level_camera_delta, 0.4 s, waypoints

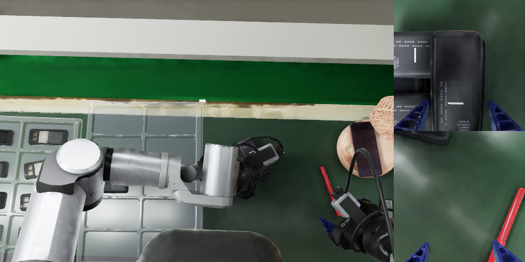R 323 994 36, -37 85 39, 73 0 69, 57. L 125 1051 134, 34 93 16, 45 -1 -89, 57. Camera 1125, 0 97 23, 100 0 0

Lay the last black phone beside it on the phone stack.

R500500500500500500499 L465467499502506499501
